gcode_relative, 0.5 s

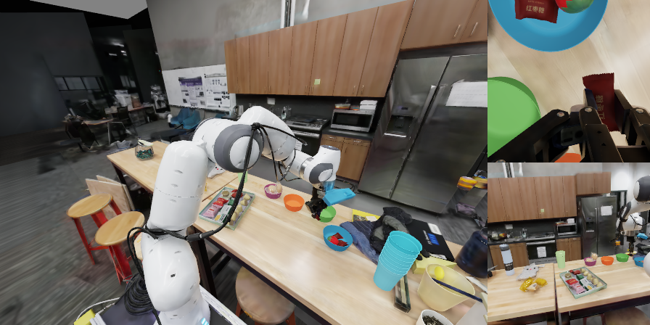R 551 -286 109, -3 1 -100, -80 60 3, 22. Camera -127 -335 701, 75 49 -44, 52 -85 -5

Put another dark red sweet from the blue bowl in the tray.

G91 G1 X0.0 Y70.9 Z0.3 A0.2 B0.1 C-6.4 S0.4
